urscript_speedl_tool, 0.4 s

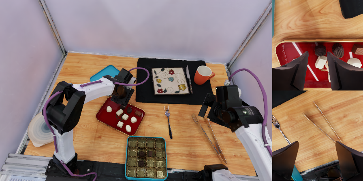R 353 657 316, 27 80 53, 90 -2 -44, 84. L -56 808 467, 17 93 33, 89 0 -45, 42. Camera 847, 2 83 56, 100 -3 0

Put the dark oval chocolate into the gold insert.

speedl(in_tool([0.000, 0.000, 0.000, 0.00, 0.00, 0.00]), a=5) # right
rq_move(0) # right
speedl(in_tool([-0.021, -0.002, 0.016, 0.00, -0.05, 0.00]), a=5) # left
rq_move(128) # left
